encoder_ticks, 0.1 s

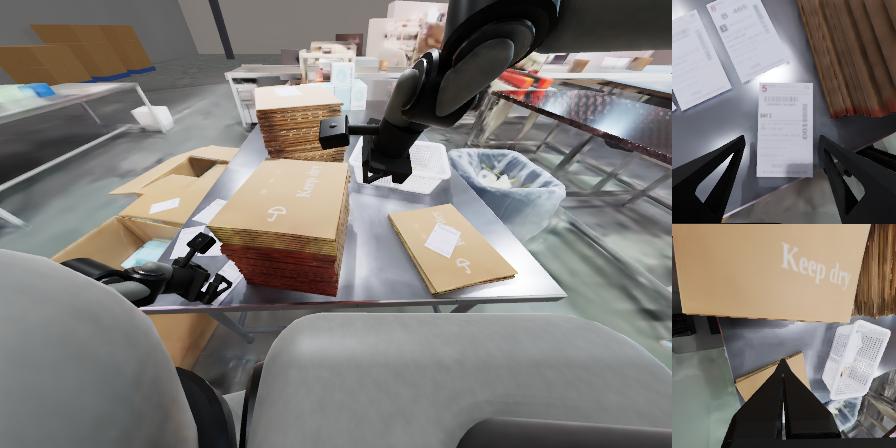R joints -102 51 -69 -133 58 64 -27, 383 -3 293, 34 21 -91, 94 -4 34, 0. L joints -83 93 -117 -104 65 6 -13, 306 385 31, 46 -20 -87, -40 -92 0, 88. Torso joints 517. Base. Camera 63 61 499, 69 0 -72, 0 -100 0
888,2626,1260,535,2712,2782,1746,0,1101,3102,719,864,2791,2119,1895,88,517,0,0,2048

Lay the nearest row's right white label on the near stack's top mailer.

888,2624,1260,537,2713,2783,1751,0,1102,3102,719,863,2789,2122,1895,89,517,0,0,2048
